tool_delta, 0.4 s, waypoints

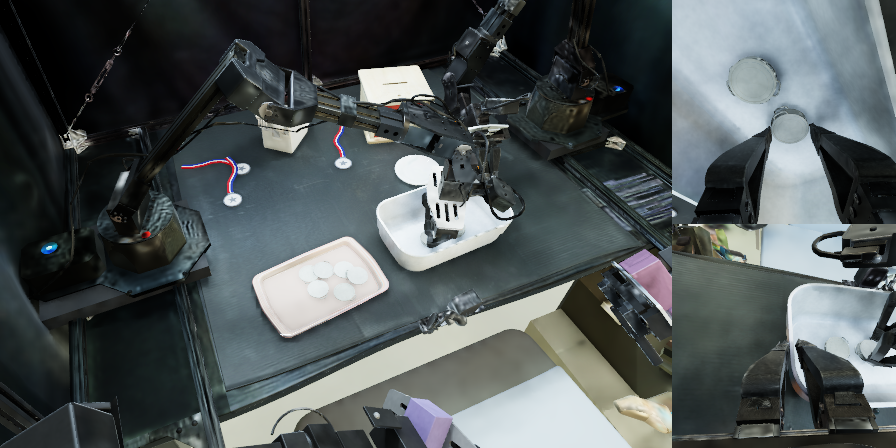R 295 608 671, 27 51 -81, -88 -20 -42, 5. L 177 658 584, -2 100 1, -7 1 -100, 36. Camera 680, 0 73 68, 100 0 0

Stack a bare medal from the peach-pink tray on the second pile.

R500500500500500500496 L501499503500501500492
